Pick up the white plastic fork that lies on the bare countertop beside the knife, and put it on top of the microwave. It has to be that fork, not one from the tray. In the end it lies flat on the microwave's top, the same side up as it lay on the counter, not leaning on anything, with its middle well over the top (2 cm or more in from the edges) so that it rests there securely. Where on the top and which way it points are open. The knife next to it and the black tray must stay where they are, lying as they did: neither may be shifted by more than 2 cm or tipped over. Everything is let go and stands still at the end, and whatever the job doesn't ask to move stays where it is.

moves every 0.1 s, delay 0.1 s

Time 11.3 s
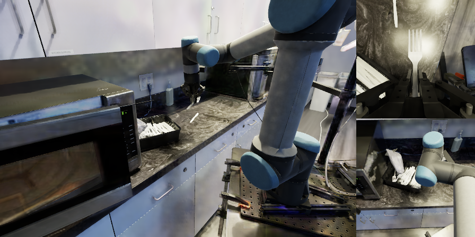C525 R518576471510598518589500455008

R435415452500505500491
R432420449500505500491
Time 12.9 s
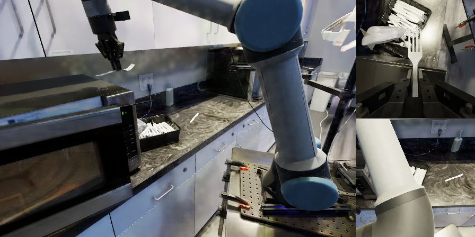C525 R443527412512598517581500441008

R446530449
R462531464
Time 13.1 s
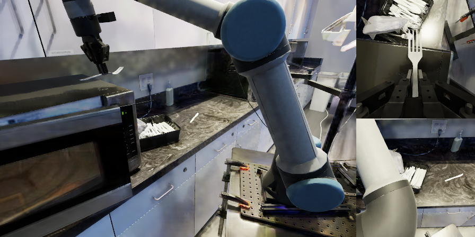C525 R435529404512598517580500441008

R474529476
R484524486
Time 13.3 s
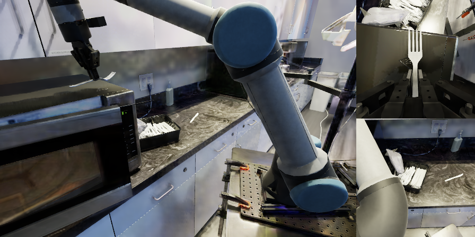C525 R430533399512598516580500441008

R490520493
R494514496
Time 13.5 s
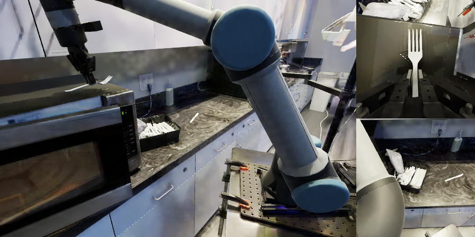C525 R428535397512598517580500441008

R496510498
R497507499
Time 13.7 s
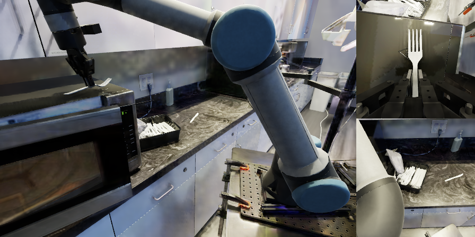C525 R427537396512598517580500441008

R498505500
R498503500
